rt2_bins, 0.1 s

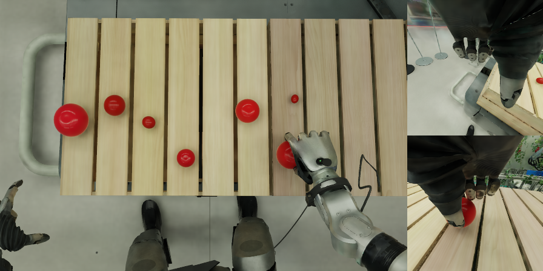R 212 -249 328, -1 3 -100, -99 -10 1, 49, tips -10 -75 136, -12 -142 139, 3 -89 86, 15 -87 85, 32 -94 83. L 170 253 375, 3 -42 -90, 93 34 -13, 93, tips -9 50 135, -13 165 126, 9 88 86, 22 90 84, 38 96 78. Camera 183 -59 1105, 12 -2 -99, -14 -99 1

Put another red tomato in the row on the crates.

0 128 128 126 128 128 128 249 128 128 128 128 128 128 128 128 128 128 128 128 128 128 128 128 128 128 128 128 128 0 128 128 128 128 128 128 128 128 128 128 128 128 128 128 128
